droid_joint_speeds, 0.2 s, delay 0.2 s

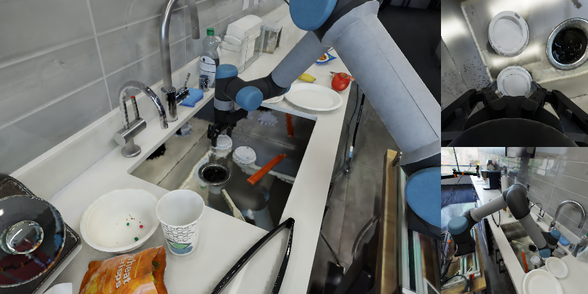R joints -208 -33 88 -145 -90 167, 664 -205 -145, 0 0 -100, 26 97 0, 81. Camera 292 603 512, 33 -72 -61, -89 -46 5

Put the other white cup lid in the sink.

[0.00, -0.01, 0.00, 0.01, 0.00, 0.00, 0.00]
